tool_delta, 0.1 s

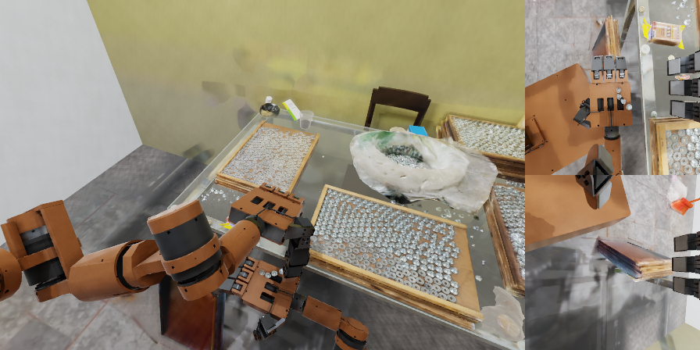R -34 820 278, 2 99 -13, 25 -13 -96, 114, tips -129 -30 147, -226 -161 108, -202 -193 105, -176 -221 95. L 41 541 302, -14 86 -49, -41 40 82, 115, tips -132 40 142, -208 171 108, -184 202 106, -152 224 100. Base. Camera 649, 0 67 74, 100 0 0

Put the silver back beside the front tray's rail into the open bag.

R504488502499501500500t500500500i500500500m501501500r501501501 L500500500500500500499t500499500m500500499r500500500 B500500500
